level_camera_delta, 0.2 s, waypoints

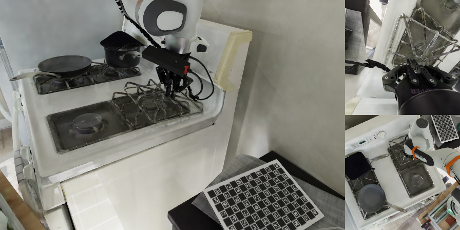R 7 349 693, -11 98 14, -83 -17 54, 19. Camera 410, 2 53 85, 100 -4 0

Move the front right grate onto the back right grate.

R496505498499500501501
